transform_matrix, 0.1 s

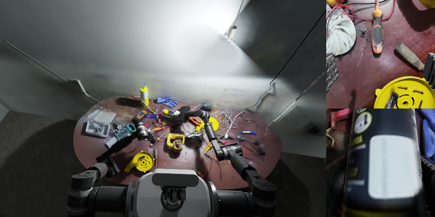R 736 -62 86, 37 59 -72, 93 -28 24, 52. L 474 141 144, 12 -21 -97, -70 -71 7, 79. Camera -97 49 1439, 55 0 -83, 3 -100 2
right matrix: 0.061 0.929 0.366 0.736 0.754 -0.283 0.592 -0.062 0.654 0.240 -0.718 0.086; gripper: 0.052
left matrix: 0.703 -0.702 0.116 0.474 -0.674 -0.709 -0.207 0.141 0.228 0.067 -0.971 0.144; gripper: 0.079

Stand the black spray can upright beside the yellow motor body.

right matrix: 0.061 0.929 0.366 0.722 0.760 -0.281 0.586 -0.062 0.647 0.242 -0.723 0.119; gripper: 0.011
left matrix: 0.702 -0.702 0.116 0.474 -0.675 -0.709 -0.206 0.141 0.227 0.067 -0.972 0.144
